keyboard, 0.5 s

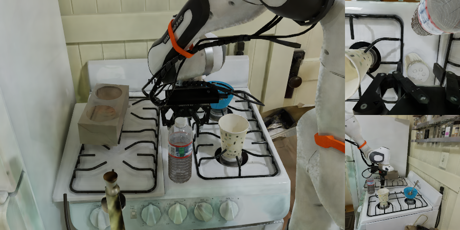R 34 661 846, 1 99 -12, -100 0 -7, 66. Camera 759, 0 57 82, 100 0 0

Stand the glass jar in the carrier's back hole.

> d1 x1
